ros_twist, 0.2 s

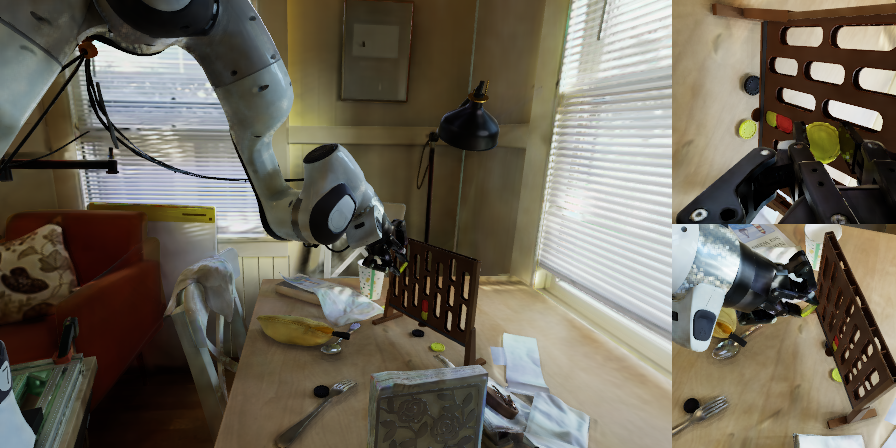R 720 184 203, 64 18 -75, 72 20 66, 29. Camera 258 -513 488, 39 89 -23, 92 -39 2

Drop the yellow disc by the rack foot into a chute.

twist: {linear: {x: 0.022, y: -0.022, z: 0.080}, angular: {x: -0.48, y: -0.14, z: 0.48}}
gripper: {position: 0.000}
